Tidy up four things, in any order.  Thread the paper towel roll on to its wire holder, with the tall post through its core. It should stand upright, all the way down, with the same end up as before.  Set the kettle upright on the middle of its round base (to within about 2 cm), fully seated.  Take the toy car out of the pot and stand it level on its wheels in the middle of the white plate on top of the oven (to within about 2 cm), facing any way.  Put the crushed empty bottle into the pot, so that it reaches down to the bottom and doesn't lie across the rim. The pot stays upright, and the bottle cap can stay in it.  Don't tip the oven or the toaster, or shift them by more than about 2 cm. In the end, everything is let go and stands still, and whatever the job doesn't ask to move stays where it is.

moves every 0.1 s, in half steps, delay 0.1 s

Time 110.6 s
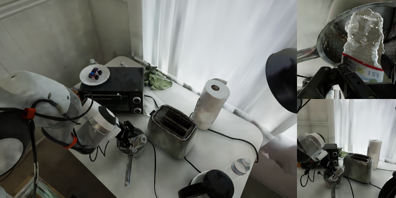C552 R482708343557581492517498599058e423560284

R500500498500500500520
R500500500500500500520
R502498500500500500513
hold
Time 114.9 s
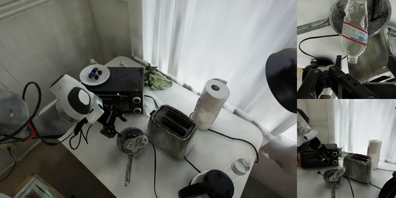C552 R470677344558581491517498598077e410553257

hold
hold
hold
hold
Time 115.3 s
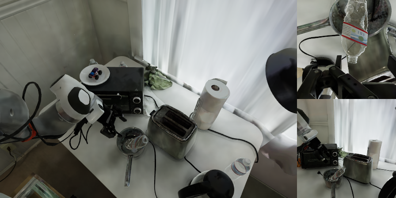C552 R470677344558581491517498598077e410553257

done
